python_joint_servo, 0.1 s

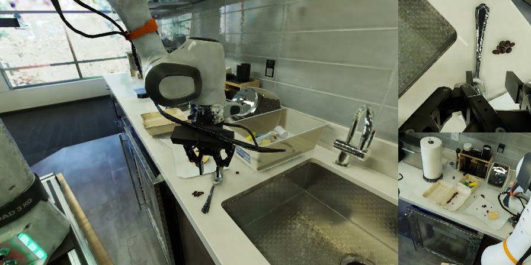R joints 0 12 -17 -151 12 163 -58, 403 -139 237, 1 1 -100, -48 88 0, 45. Camera 82 -448 593, 61 65 -46, 71 -70 -6
arm.servo_j([0.002, 0.214, -0.299, -2.633, 0.218, 2.848, -1.007])
arm.gripper.move(0.045)

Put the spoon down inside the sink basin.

arm.servo_j([-0.080, 0.367, -0.201, -2.575, 0.326, 2.937, -1.096])
arm.gripper.move(0.038)
